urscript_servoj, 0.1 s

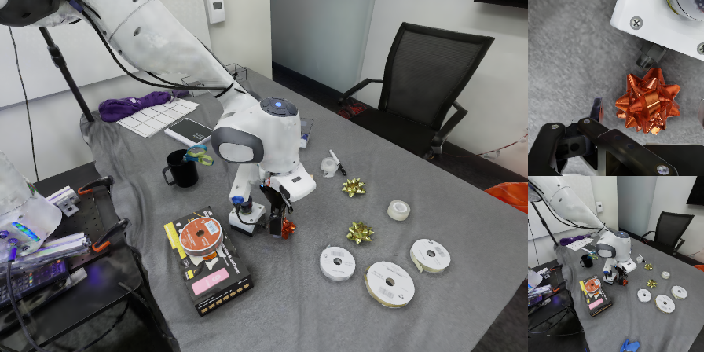R joints -18 44 -17 -103 20 145 -3, 537 -359 34, 0 0 -100, 71 71 0, 88. Camera 261 -724 622, 40 62 -67, 82 -57 -4
servoj([-0.3090, 0.7731, -0.2919, -1.7914, 0.3468, 2.5229, -0.0446])
rq_move(0)

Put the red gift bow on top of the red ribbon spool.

servoj([-0.3190, 0.7935, -0.2815, -1.7805, 0.3549, 2.5351, -0.0535])
